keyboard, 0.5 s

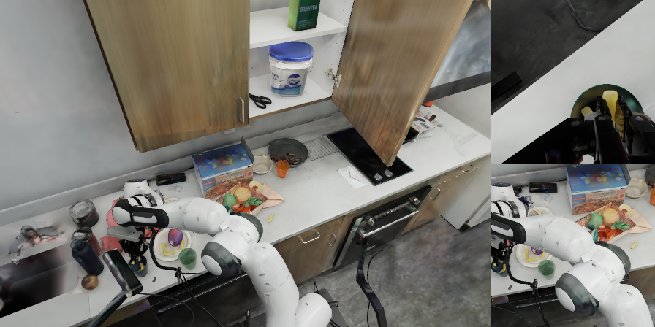R -455 1127 579, -11 86 -50, -97 2 24, 11. Camera 1251, 0 70 71, 100 0 0

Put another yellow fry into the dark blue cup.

> f31 s1 x9
